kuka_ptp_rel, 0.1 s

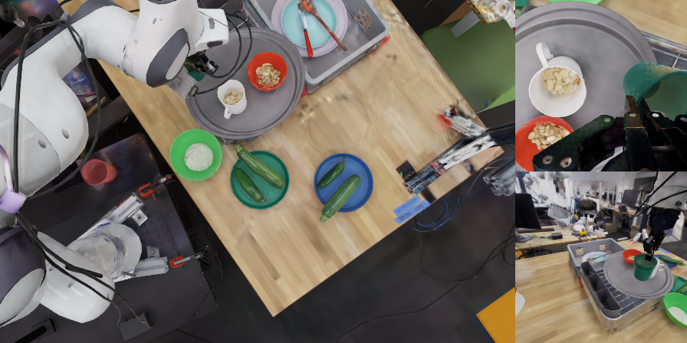R joints 34 4 2 -125 -1 129 6, 438 312 278, -1 -1 -100, -47 88 -1, 5. Camera 438 -36 1140, 3 6 -100, 90 -43 0

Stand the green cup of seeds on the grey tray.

PTP_REL {A1 -0.52, A2 3.05, A3 -0.25, A4 3.10, A5 -0.42, A6 -0.18, A7 -0.58}
GRIP(0.0)
